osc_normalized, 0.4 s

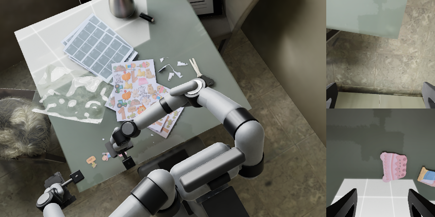R 249 219 60, -3 0 -100, -6 100 0, 52. L 192 500 108, 0 0 -100, -99 -15 0, 87. Camera 33 128 1391, 21 -11 -97, -46 -89 0

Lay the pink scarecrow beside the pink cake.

[0.603, -0.804, 0.076, 0.003, -0.028, -0.652, -0.18, 0.000, 0.000, 0.000, 0.000, 0.000, 0.000, -0.95]
